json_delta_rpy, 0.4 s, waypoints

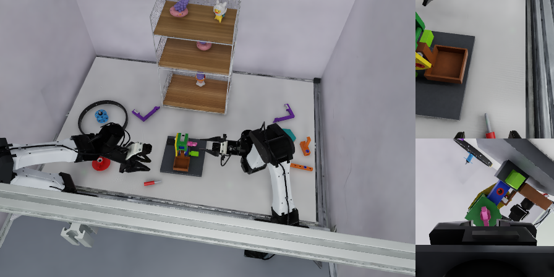R 269 -68 109, -4 100 1, -82 -3 -57, 34. L 138 117 132, 8 -78 -62, -99 -13 4, 32. Camera -390 -180 1202, 53 7 -84, 15 -99 1

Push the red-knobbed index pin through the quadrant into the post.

{"right": {"rotation": {"roll": 0.1, "pitch": -0.5, "yaw": 0.1}}, "left": {"position": {"x": -21.5, "y": 42.3, "z": -50.0}, "rotation": {"roll": 9.8, "pitch": 0.7, "yaw": 10.5}, "grip": 0.32}}
